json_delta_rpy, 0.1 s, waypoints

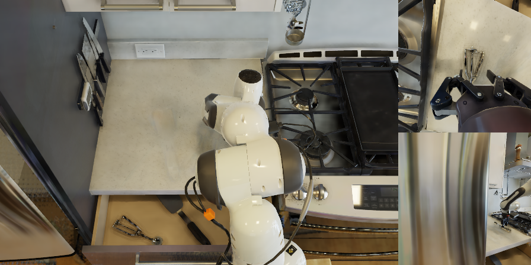R 549 -16 40, 0 1 -100, -27 96 1, 73. Camera -224 158 1245, 56 -2 -83, -4 -100 0

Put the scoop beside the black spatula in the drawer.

{"arm": {"position": {"x": 7.0, "y": -3.3, "z": -19.9}, "rotation": {"roll": -0.3, "pitch": -0.4, "yaw": -0.5}}}
